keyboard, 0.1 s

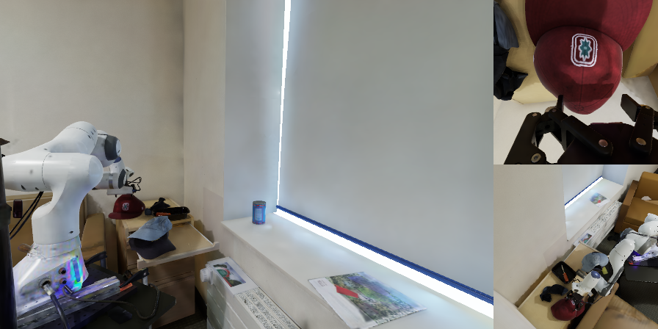R -773 424 1602, -16 76 63, -96 1 -26, 89. Camera 539, 0 12 99, 100 -3 0

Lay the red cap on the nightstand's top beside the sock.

> d1 r13 s5
